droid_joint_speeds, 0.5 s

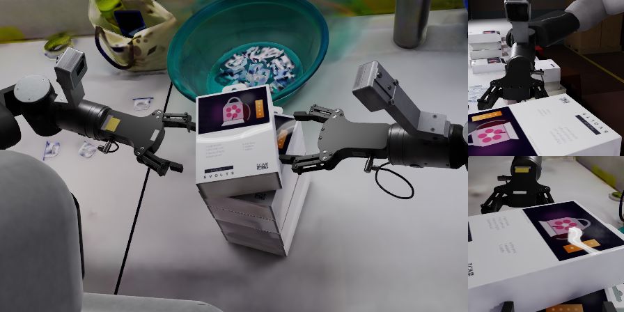R joints 39 71 -59 -98 63 -9 49, 405 -113 222, 21 96 -21, 98 -21 0, 70. L joints -82 52 110 -80 -78 -23 -69, 393 63 220, -20 -96 -20, -98 20 1, 70. Camera 1 -200 802, 52 25 -82, 13 -97 -21

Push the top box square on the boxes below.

[-0.07, 0.13, -0.01, -0.15, 0.02, -0.06, -0.06, 0.00, -0.03, -0.17, 0.04, 0.09, -0.05, 0.01, 0.06, 0.00]
